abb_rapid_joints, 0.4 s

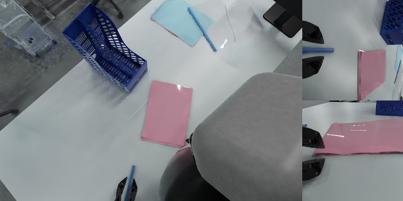R joints 68 -22 8 -130 -71 23 -1, 70 -52 25, 46 61 -64, -39 -52 -76, 21. L joints 76 71 -24 -99 12 -48 29, 29 276 38, 65 -49 -57, -60 -80 0, 27. Camera 158 112 860, 20 -9 -98, -41 -91 0
T_ROB_R: MoveAbsJ [68.5,-22.4,7.5,-130.4,-71.4,23.3,-0.6], vmax, fine, tool0;
T_ROB_R: g_MoveTo 21.3;
T_ROB_L: MoveAbsJ [75.8,70.8,-23.6,-99.5,11.6,-48.3,29.0], vmax, fine, tool0;
T_ROB_L: g_MoveTo 27.0;

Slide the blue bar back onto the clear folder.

T_ROB_R: MoveAbsJ [69.5,-20.6,8.8,-134.4,-70.6,24.1,-8.7], vmax, fine, tool0;
T_ROB_R: g_MoveTo 22.4;
T_ROB_L: MoveAbsJ [75.8,70.8,-23.6,-99.4,11.6,-48.3,29.0], vmax, fine, tool0;
T_ROB_L: g_MoveTo 27.3;
